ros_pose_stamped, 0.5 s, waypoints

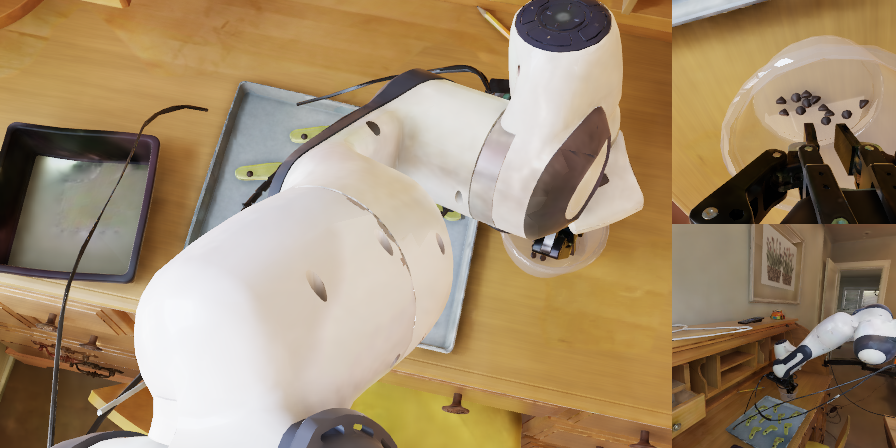R 649 -243 20, -12 -27 -96, 92 -39 -1, 16. Camera 323 -14 843, 36 3 -93, 8 -100 0
pose: {position: {x: 0.6486, y: -0.2434, z: 0.0200}, orientation: {x: 0.823, y: 0.548, z: -0.126, w: 0.079}}
gripper: {position: 0.0162}

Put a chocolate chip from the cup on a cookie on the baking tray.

pose: {position: {x: 0.6511, y: -0.2395, z: 0.0188}, orientation: {x: 0.825, y: 0.546, z: -0.125, w: 0.080}}
gripper: {position: 0.0165}
